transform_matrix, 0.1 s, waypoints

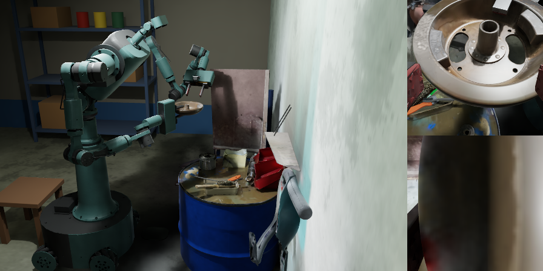R 288 9 402, 52 86 3, -1 -3 100, 34. L 336 122 463, -15 -78 -60, -98 18 2, 64. Camera 580 -1714 910, -10 93 -34, 99 10 0
right matrix: -0.856 -0.007 0.516 0.288 0.516 -0.030 0.856 0.009 0.010 1.000 0.029 0.402; gripper: 0.034
left matrix: -0.093 -0.984 -0.151 0.336 -0.598 0.176 -0.782 0.122 0.796 0.018 -0.604 0.463; gripper: 0.064

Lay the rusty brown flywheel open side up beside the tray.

right matrix: -0.852 -0.002 0.523 0.289 0.523 -0.025 0.852 0.010 0.012 1.000 0.022 0.397; gripper: 0.000
left matrix: -0.094 -0.986 -0.140 0.333 -0.619 0.168 -0.767 0.117 0.779 0.015 -0.626 0.460; gripper: 0.063
